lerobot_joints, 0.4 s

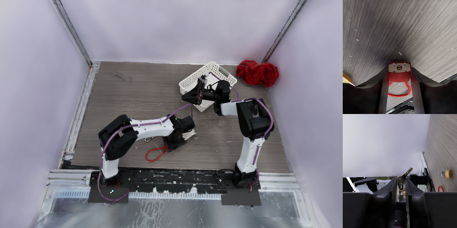R joints 13 115 57 57 -66 89, 370 -42 175, 17 98 0, -2 0 -100, 14. L joints -59 110 72 -49 0 0, 162 32 16, 3 -5 -100, -86 -50 0, 34. Camera -138 22 933, 48 0 -88, 1 -100 1
{"right_j1.pos": 13.1, "right_j2.pos": 115.5, "right_j3.pos": 56.6, "right_j4.pos": 57.4, "right_j5.pos": -66.5, "right_j6.pos": 89.4, "right_grip.pos": 16, "left_j1.pos": -59.4, "left_j2.pos": 109.7, "left_j3.pos": 71.7, "left_j4.pos": -48.6, "left_j5.pos": -0.4, "left_j6.pos": 0.2, "left_grip.pos": 38}

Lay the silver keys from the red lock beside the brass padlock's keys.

{"right_j1.pos": 13.1, "right_j2.pos": 115.3, "right_j3.pos": 56.4, "right_j4.pos": 57.5, "right_j5.pos": -66.6, "right_j6.pos": 89.5, "right_grip.pos": 0, "left_j1.pos": -59.4, "left_j2.pos": 109.7, "left_j3.pos": 71.7, "left_j4.pos": -48.9, "left_j5.pos": -0.4, "left_j6.pos": 0.3, "left_grip.pos": 54}
